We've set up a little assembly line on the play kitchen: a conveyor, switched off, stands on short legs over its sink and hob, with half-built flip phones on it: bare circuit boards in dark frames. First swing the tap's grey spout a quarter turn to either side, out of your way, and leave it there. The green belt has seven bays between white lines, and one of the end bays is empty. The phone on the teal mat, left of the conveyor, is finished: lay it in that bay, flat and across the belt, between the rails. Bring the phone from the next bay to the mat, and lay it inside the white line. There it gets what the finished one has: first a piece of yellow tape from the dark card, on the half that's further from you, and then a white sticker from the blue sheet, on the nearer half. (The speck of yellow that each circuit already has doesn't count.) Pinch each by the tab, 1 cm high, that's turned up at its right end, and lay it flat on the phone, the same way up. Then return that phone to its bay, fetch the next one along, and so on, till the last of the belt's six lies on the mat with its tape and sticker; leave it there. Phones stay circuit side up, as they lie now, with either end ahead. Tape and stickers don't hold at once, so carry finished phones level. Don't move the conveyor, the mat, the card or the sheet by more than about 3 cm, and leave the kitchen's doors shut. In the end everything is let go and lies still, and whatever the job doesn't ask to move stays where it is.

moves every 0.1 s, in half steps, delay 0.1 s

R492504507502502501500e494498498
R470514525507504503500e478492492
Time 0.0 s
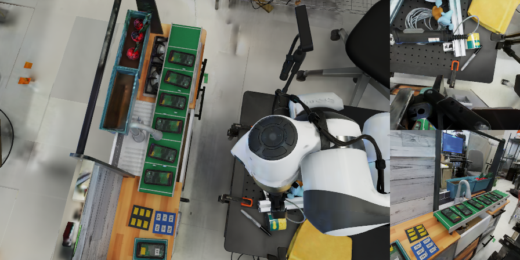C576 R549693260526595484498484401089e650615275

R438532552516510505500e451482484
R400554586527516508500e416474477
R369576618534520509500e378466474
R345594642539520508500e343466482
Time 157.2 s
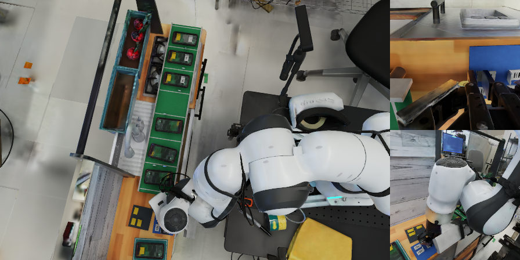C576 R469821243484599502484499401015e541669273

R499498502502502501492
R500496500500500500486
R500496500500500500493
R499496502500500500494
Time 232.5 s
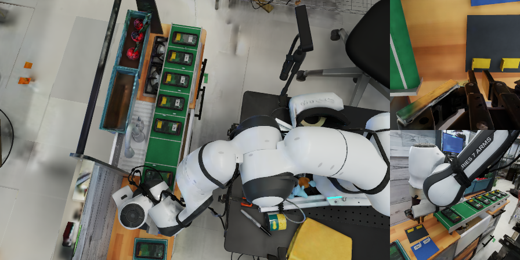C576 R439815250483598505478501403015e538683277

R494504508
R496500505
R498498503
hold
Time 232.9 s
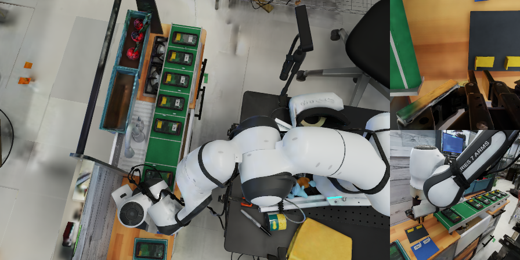C576 R437816250483598505478501403015e538684278

hold
hold
hold
hold
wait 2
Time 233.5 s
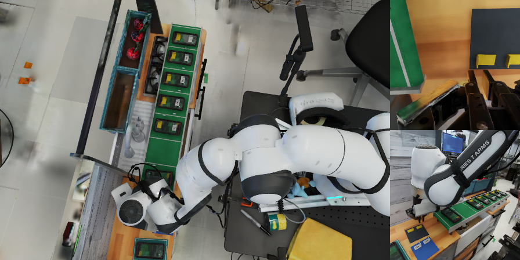C576 R437816251483598504477500403015e538684278

R504506498
R507510498
R512518497501502498500
R515526497501506498500
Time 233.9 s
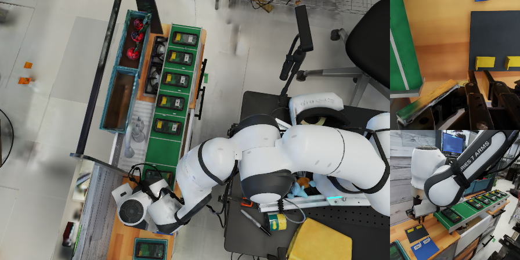C576 R438817251484599503477499403015e538685279

R514526496502506501500
R511522496502506501500
R504512498502506504500
R498504499502506504500
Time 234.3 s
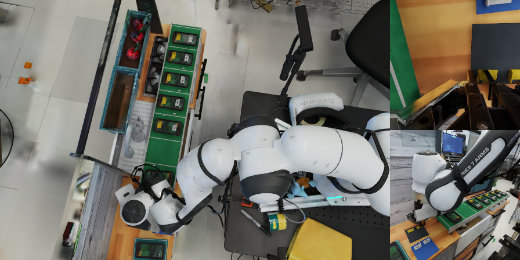C576 R441821250486599503477500403015e538686279

R494498498502506504500
R493498499502504504500
R493498499502504504500
R494498498502504504500
R494498498502504504492
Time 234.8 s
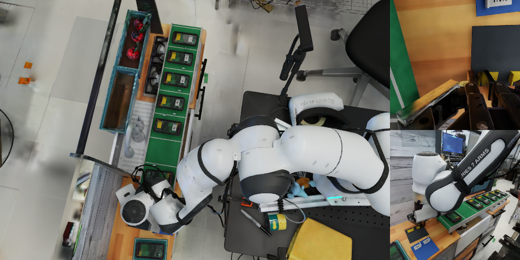C576 R441821250486599503476499403015e538687278

R496498499503502505492
R496498502502500504486
R498496503503500502493
R499496504502500501494
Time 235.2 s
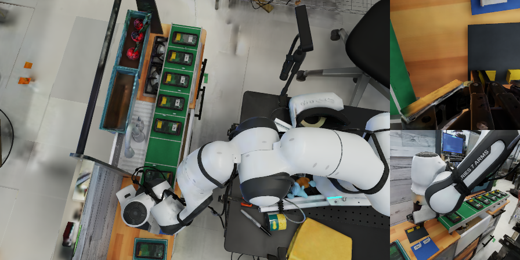C576 R440821249484599504474499403004e538687277

R501496506
R503490505
R505484504
R512468502
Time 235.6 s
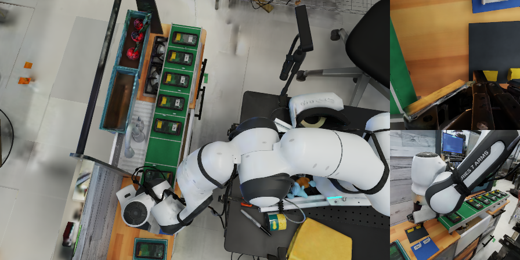C576 R440821250484599504474499403001e538686277

R520454498
R530446478501494498500
R541444458501492498500
R547454422501486496500
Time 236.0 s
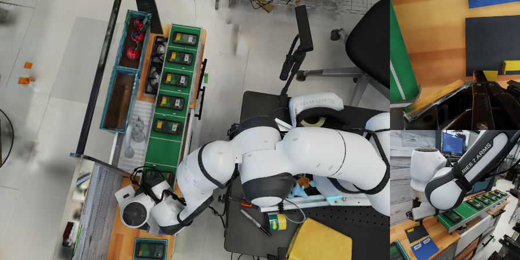C576 R439816249482598504475499403001e538683277

R551464392501482496500
R550476371501480496500
R549484362501480496500
R544492374501480496500
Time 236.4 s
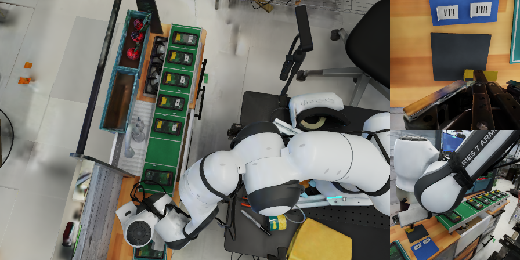C576 R443812232481598502483499402001e539678271

R539498393501482496500
R529508428504488495500
R519516457504492495500
R508524481502496497500
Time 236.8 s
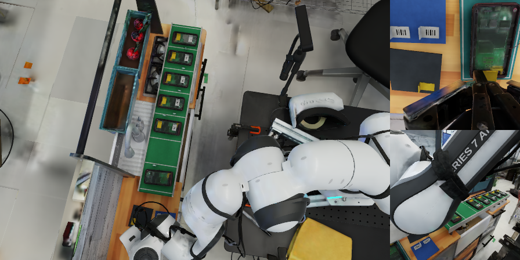C576 R449811215482598500491499400001e540678263

R502532494
R499532502
R497528500
R497520500
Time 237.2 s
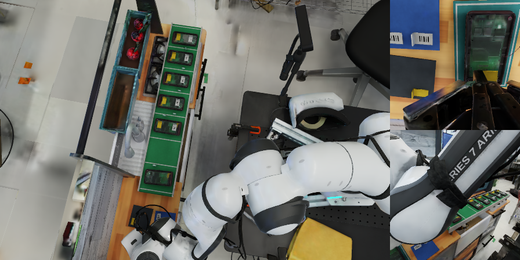C576 R450814214482598501493500400001e540680262

R496512499
R496508499
R498508499
R498508499
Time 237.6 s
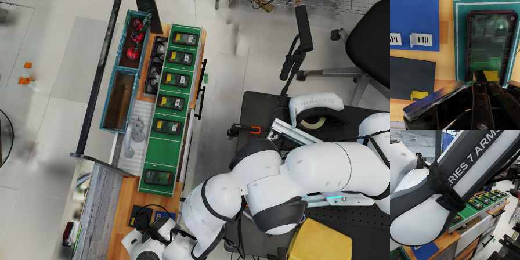C576 R449815214482598501492500400001e540681262

R501508498
R501506498
R501504498
hold
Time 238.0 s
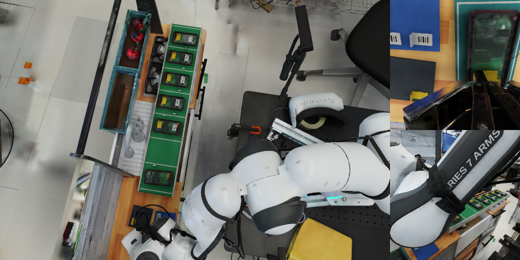C576 R449816214482598501493500400001e540682262

hold
hold
hold
hold
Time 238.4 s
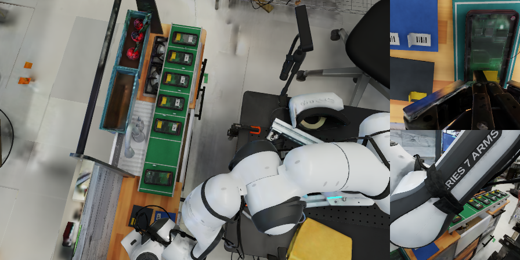C576 R449816213483598501493500400001e540683262

hold
hold
hold
hold
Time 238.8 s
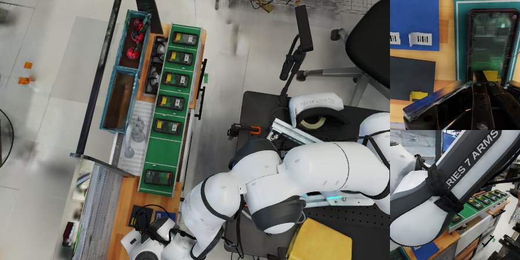C576 R449816214483599501492500400001e540683262

hold
R503498500500498500515
R503498500500498500515
R503498500500498500513
hold
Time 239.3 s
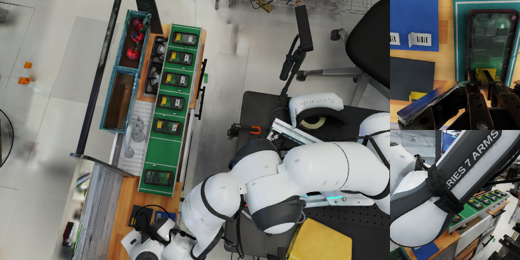C576 R449816214483599501493500400015e540683262

R503494500
R503492500
R502482501
R502474501
R506466518500500500500
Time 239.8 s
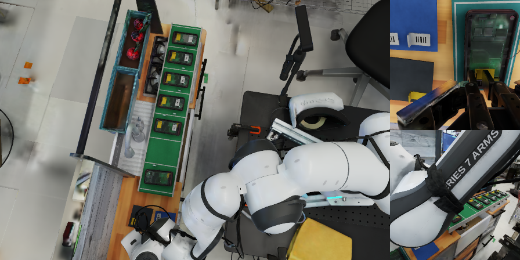C576 R449816213483599501493500400015e540682263

R514462534
R527466568501504498500
R539472592501506498500
R547482614500508500500
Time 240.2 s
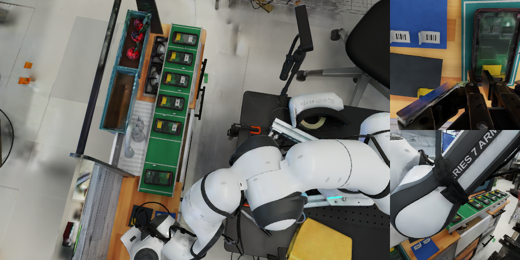C576 R450813218483599501492500400015e540679265

R552488627500510500500
R552496618499508502500
R550500604499508502500
R540502578500506503500
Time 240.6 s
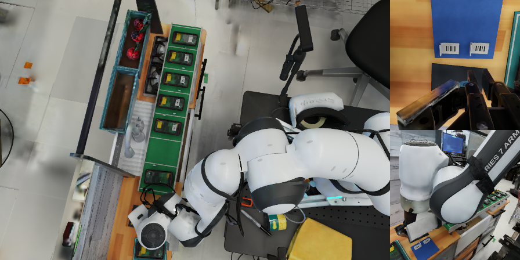C576 R455814235484599501489500401015e540673274

R531504558
R520500536
R511496524
R505490517
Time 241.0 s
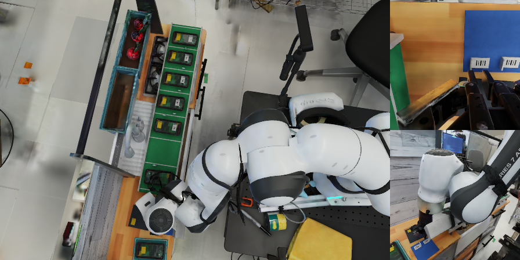C576 R460817243485599501488500401015e540671277

R502486514
R498486512
R498484512
R498484512
R498484512
R501486511
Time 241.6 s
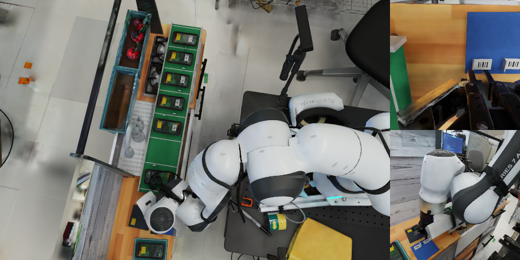C576 R460817244484599501487499401015e541671277

R502490507
R503494502
hold
R501500496
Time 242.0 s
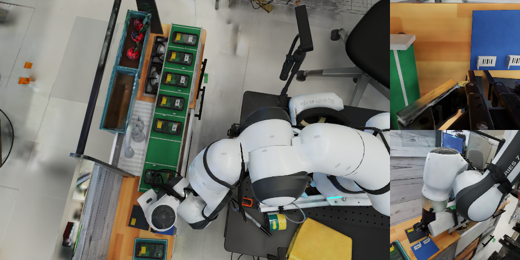C576 R460816245483599502486500401015e541669277

R498502496
R498504499
R497504500
R496502502
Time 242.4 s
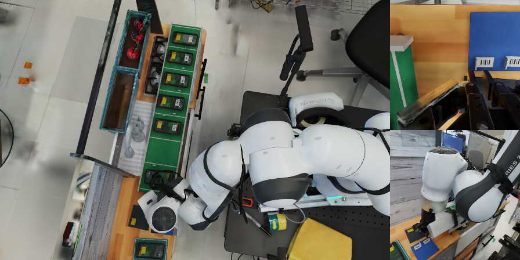C576 R461816244483599502487500401015e541669277

R497502500
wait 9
R498506499
R501512498
R507522498498504499500
R514532496
R514534496500506500500
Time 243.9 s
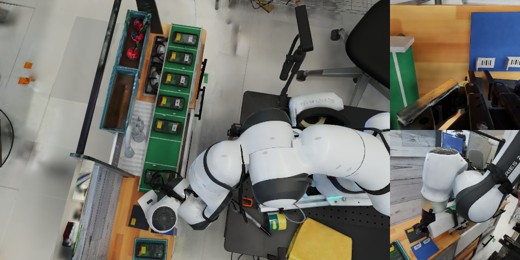C576 R461816245483599502486500401015e541669276

R511532496
R505524497
R501514496
R498508496
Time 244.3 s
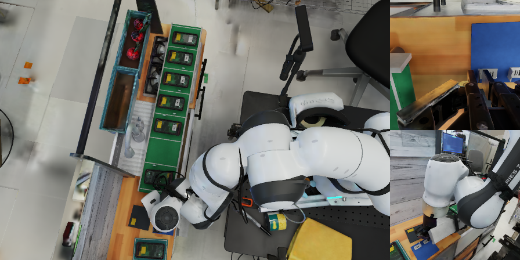C576 R463820245484599502484500401015e541671276

R495506496
R496506499
R496506499
R497506498502500501492
R497506498500500500492
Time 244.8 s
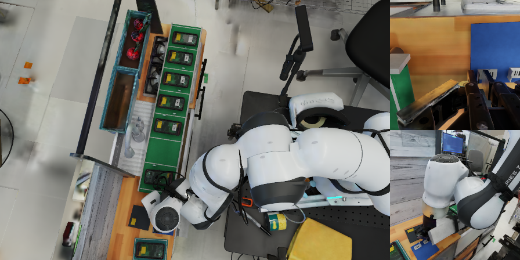C576 R463820244484599503483500401015e541671275

R498504499500500500486
R497502500500500500493
R499500502500500500494
hold
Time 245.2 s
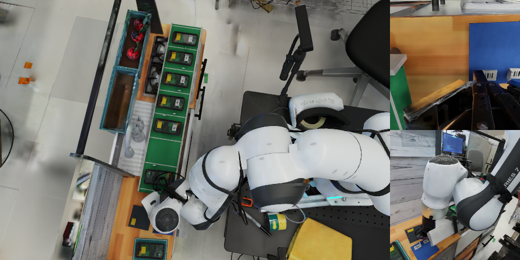C576 R463821244483599503484500401001e540672275

R502494501
R503488502
R509472502
R513456503
R517444485500498500500
R522434469
R525440433500494497500
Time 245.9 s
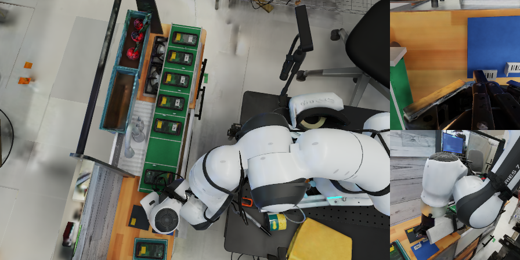C576 R461818243482598502484499401001e541670274

R524450406501492496500
R522462387502492494500
R515472379504492495500
R506482390504494495500
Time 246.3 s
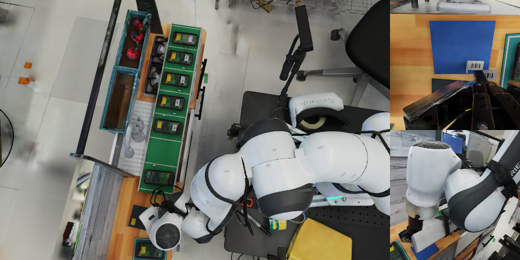C576 R462813229481598500489498401001e542667269

R501490403504496495500
R500508433502498494500
R500522459501500493500
R502530481498502493500
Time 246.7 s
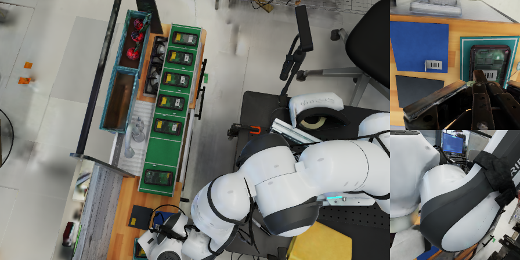C576 R462811214480598502493500400001e542669262

R503532493498504493500
R502524497498504493500
R502516497499502494500
R502506497
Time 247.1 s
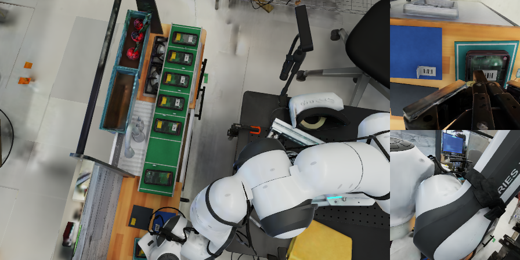C576 R462815213481598502492500400001e541673261

R504502498
R505498497
R505498497
R505498497
R507498498
R507498498
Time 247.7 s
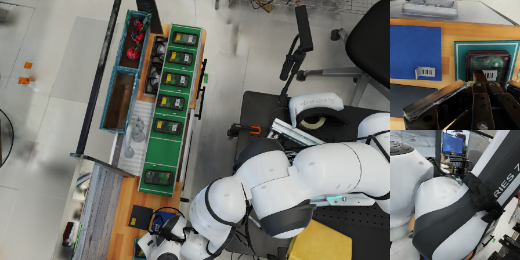C576 R462816213481598501492500400001e541674261

R505498497
R504498498
hold
hold
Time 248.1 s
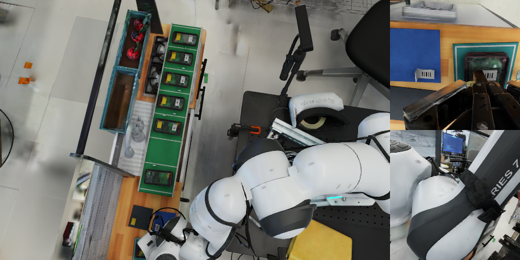C576 R462816212483598502491500400001e541674261

hold
R502498501498500499515
R502498501498500499515
R500498500500500500513
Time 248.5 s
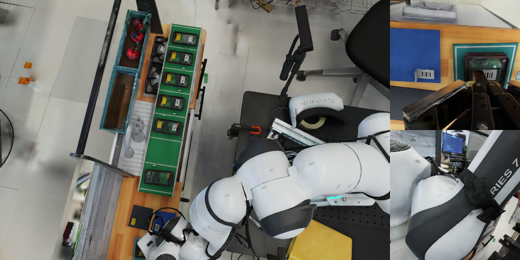C576 R462816212483599502492500400008e541674261

hold
R500494503
R500490503
R496480502500500500506
R493470502500500500506
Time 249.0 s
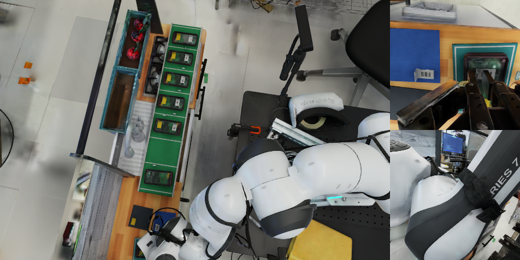C576 R462816212483599501492500400015e541674261

R473466499500500500538
R456468498500500500533
R443482495500500500540
R435500492500500500540
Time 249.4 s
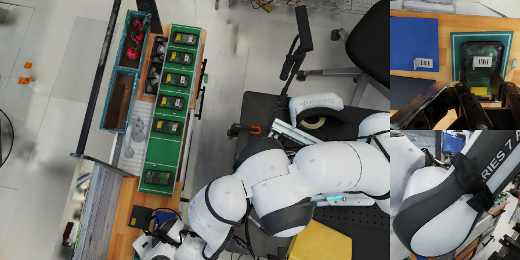C576 R458812212483599502492500400041e541673261

R449518490499502502539
R463532488497502500527
R479532491497500500515
R488524493
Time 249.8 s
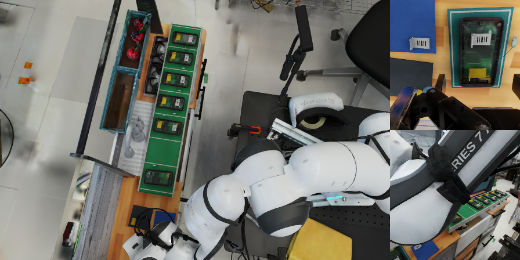C576 R452811211483599502492501400086e540677261

R489514494
R492506494
R494504495
R495504496
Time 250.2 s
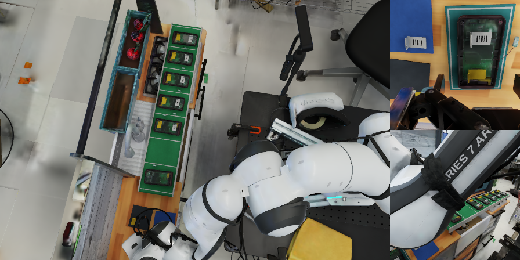C576 R451813211483599501492500400087e540680261

R498504499
R500504500
hold
hold
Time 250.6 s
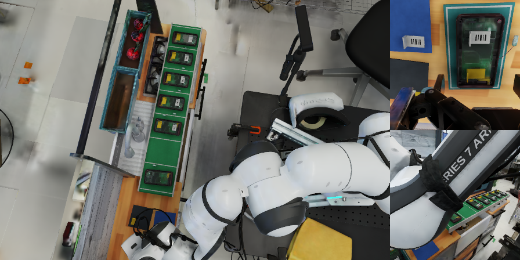C576 R450814211483599501492500400087e540681261

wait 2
R503504500
R506508499
R511518499
R517528498
R521536496
